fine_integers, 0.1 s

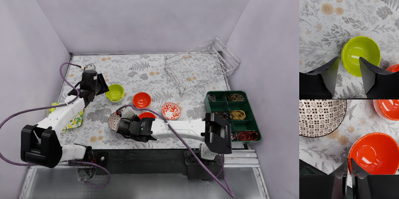R 143 38 104, 57 25 -79, 62 -76 21, 5. L 368 241 141, 77 2 -64, 21 -95 22, 41. Camera -127 -29 888, 48 1 -88, -1 -100 -1
14273,3792,10415,-27427,-10851,-10196,529,36782,24119,14089,27099,4445,12796,4052

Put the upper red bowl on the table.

14267,3569,10921,-27272,-10449,-10943,0,37030,24128,14026,26961,4687,12958,4022
